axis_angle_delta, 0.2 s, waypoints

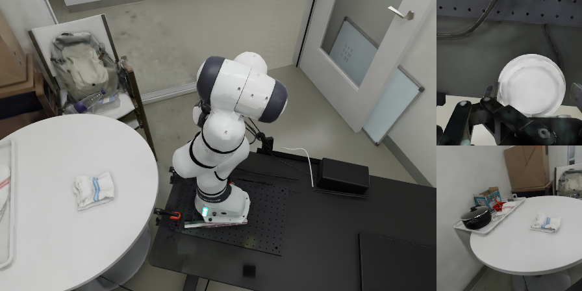R 16 -249 145, -1 12 -99, 100 6 0, 89. Camera -135 560 1254, 12 -58 -80, -98 -21 1

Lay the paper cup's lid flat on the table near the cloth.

position: -0.2 -0.5 -0.4; rotation: -0.75 0.26 -0.61 0.4
